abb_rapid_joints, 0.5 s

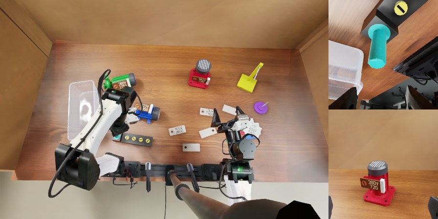R joints 0 1 2 1 -9 3, 242 -223 224, 99 15 3, 15 -99 -7, 95. L joints -15 77 58 -87 -19 37, 157 264 156, -18 37 -91, -82 -56 -7, 46. Camera -37 23 930, 36 2 -93, 4 -100 -1
T_ROB_R: MoveAbsJ [0.4,0.5,1.8,0.5,-9.2,3.5], vmax, fine, tool0;
T_ROB_R: g_MoveTo 94.6;
T_ROB_L: MoveAbsJ [-15.4,77.3,57.8,-86.7,-18.8,36.8], vmax, fine, tool0;
T_ROB_L: g_MoveTo 46.1;

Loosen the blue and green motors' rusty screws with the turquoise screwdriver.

T_ROB_L: MoveAbsJ [2.3,66.8,54.1,-79.8,-5.6,40.6], vmax, fine, tool0;
T_ROB_L: g_MoveTo 45.7;
